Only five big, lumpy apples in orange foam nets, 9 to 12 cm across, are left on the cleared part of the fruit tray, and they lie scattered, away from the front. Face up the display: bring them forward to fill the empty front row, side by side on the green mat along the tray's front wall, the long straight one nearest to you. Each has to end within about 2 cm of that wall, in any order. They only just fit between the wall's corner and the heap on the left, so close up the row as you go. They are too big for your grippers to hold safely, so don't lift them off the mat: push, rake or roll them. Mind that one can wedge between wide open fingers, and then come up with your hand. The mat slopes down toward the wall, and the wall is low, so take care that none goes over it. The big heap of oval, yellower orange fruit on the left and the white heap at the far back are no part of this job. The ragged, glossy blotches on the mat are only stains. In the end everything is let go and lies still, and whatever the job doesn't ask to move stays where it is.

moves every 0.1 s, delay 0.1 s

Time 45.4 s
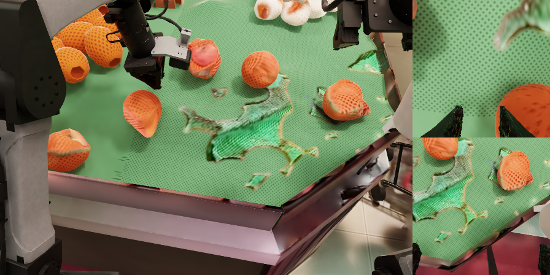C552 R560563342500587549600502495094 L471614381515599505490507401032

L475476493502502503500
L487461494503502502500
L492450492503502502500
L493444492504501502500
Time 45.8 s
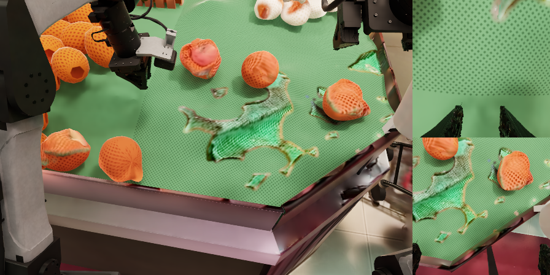C552 R560563342500587549600502495094 L465611382514599506489507401032

L491460487
L491477483498500503500
L491487483496500503500
L492487486498500503500
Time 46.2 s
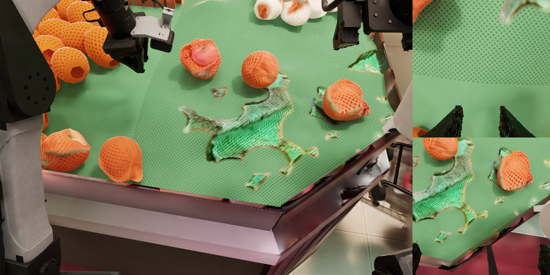C552 R560563342500587549600502495094 L465603382515598509489511401032

L492487488
L493487490
L493487492
L495488494
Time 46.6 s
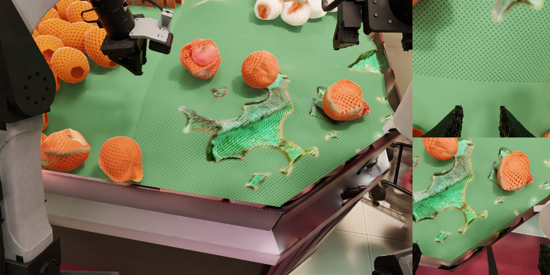C552 R560563342500587549600502495094 L464602380514599506489508401032

L496490497
L498494499
hold
L499502502
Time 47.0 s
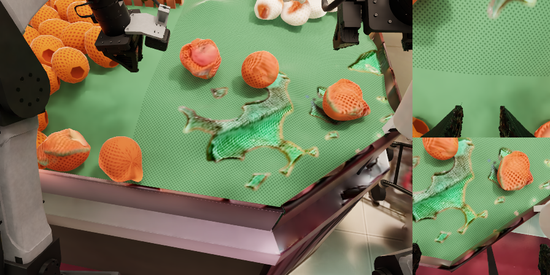C552 R560563342500587549600502495094 L463599379513599508488509401032

L500502502
L500502502
L500503501
L500503501
L500503501
L500503501
L500503501
L500503501
L503512489499500502500
L506521477498500503500
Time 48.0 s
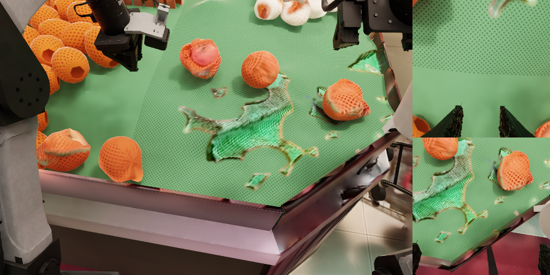C552 R560563342500587549600502495094 L463599379512599508488509401032

L507519479499500503500
L511514480503499503500
L516512481506499503500
L517518472504499504500
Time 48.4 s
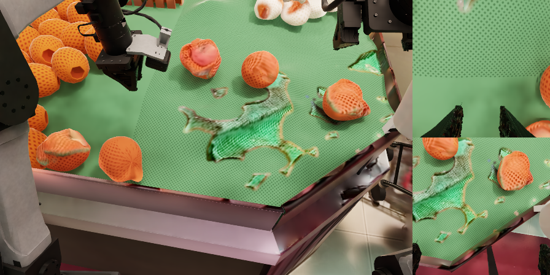C552 R560563342500587549600502495094 L462607370508600501487502401032

L514512483505498502500
L513514485505497503500
L512518482505497503500
L514523472504497504500
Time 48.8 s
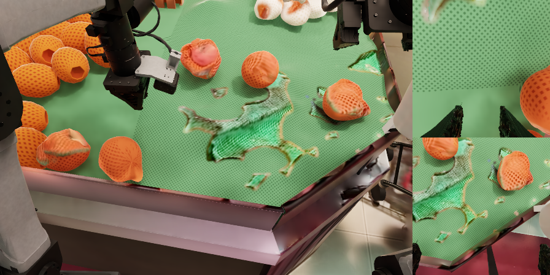C552 R560563342500587549600502495094 L465612361503600500487501401032

L512516480504498503500
L512516483505497503500
L511519482505497503500
L512526472503497504500
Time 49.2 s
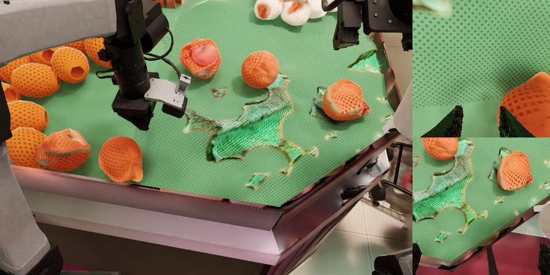C552 R560563342500587549600502495094 L468618353499600499486499401032

L511518480503497503500
L510519483504497502500
L509523482505496503500
L508525479504497503500
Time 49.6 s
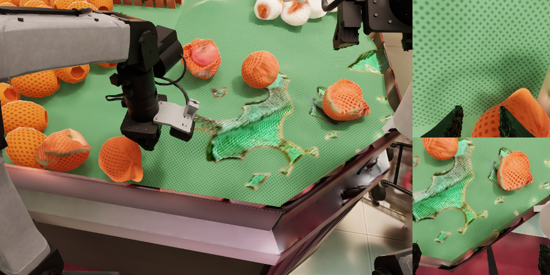C552 R560563342500587549600502495094 L470625344494600498487497401032

L508526480503497503500
L507525485504497502500
L497521491504497502500
L488516495504498501500
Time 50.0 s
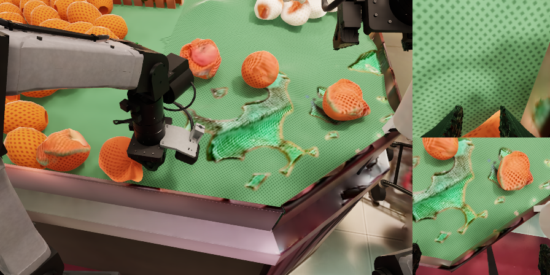C552 R560563342500587549600502495094 L471633337490599497487495401032

L481505501504498500500
L476495504504498500500
L470486507504499500500
L466483505503501501500
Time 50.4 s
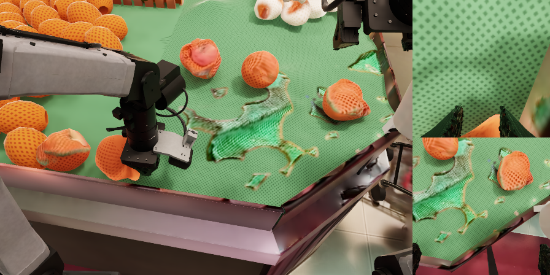C552 R560563342500587549600502495094 L467634337490600498490497401032

L469484498501502502500
L473487492499503503500
L478492489497504504500
L481495488496503504500
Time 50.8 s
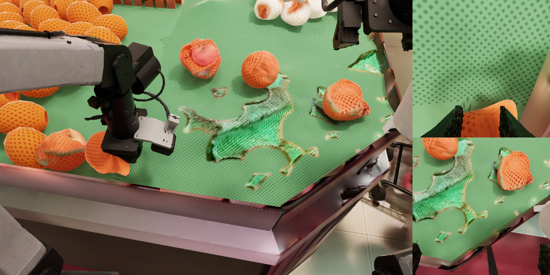C552 R560563342500587549600502495094 L460629341493600503491502400032

L495491488497502505500
L508484487497501505500
L508485488498501505500
L506489490498500503500
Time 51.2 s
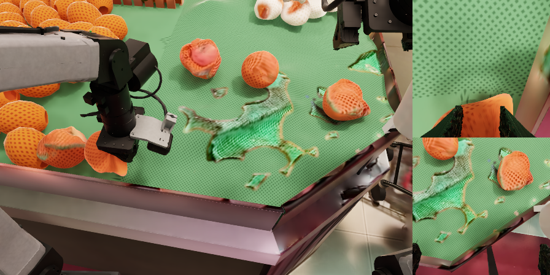C552 R560563342500587549600502495094 L460626340492600502488501401032

L499496491498498503500
L498497493499498503500
L499498495
L500498495
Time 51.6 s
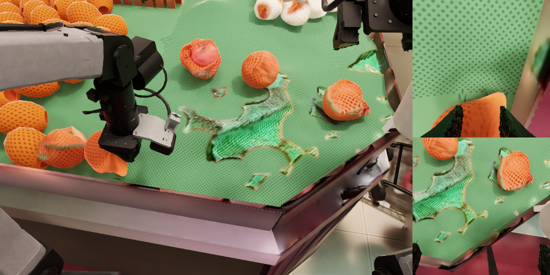C552 R560563342500587549600502495094 L460625339490600500488499401032

L501498496
L500498497
L500498498
hold
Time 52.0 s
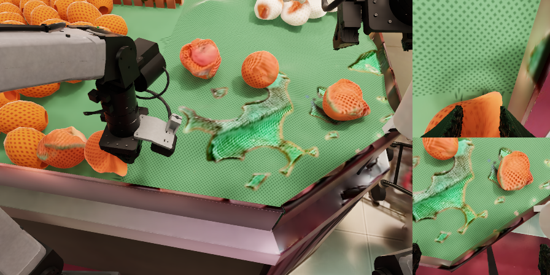C552 R560563342500587549600502495094 L461624338489599500489499401032

hold
hold
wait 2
L500498503499495501500
L499495506498490502500
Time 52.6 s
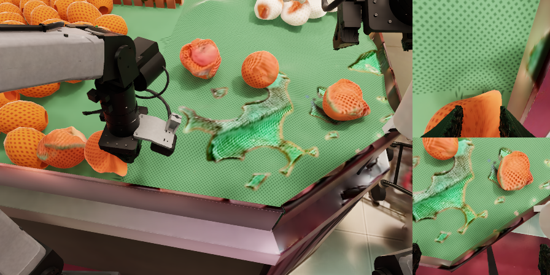C552 R560563342500587549600502495094 L461624338489599500490499401032

L500493512497484504500
L499495516496478506500
L497502516494475508500
L495505515493473510500
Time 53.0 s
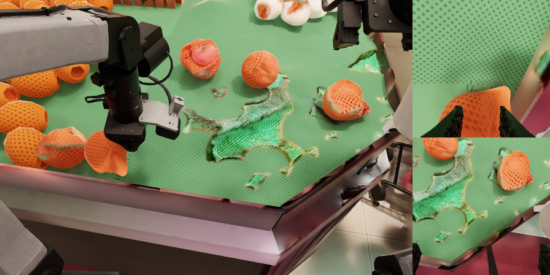C552 R560563342500587549600502495094 L462619343487599500503501400032

L494507515493472511500
L493509515494471511500
L490513514495471512500
L488516513495470512500
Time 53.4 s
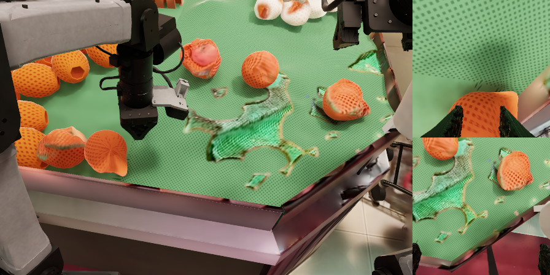C552 R560563342500587549600502495094 L464619349481598494528500404032

L487519512495470513500
L486522511496471513500
L485524508496471514500
L484525506497472514500
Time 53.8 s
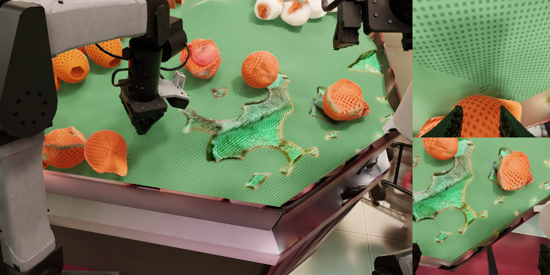C552 R560563342500587549600502495094 L463622354474596487552503415032

L482525502497473514500
L481525499497475514500
L478520489497481511500
L476517482497488508500
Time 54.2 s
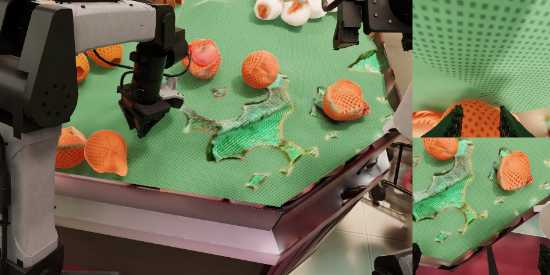C552 R560563342500587549600502495094 L461627356468593481570509429032

L477515476496493506500
L481512477499495503500
L488505490502497501500
L489503490501497502500
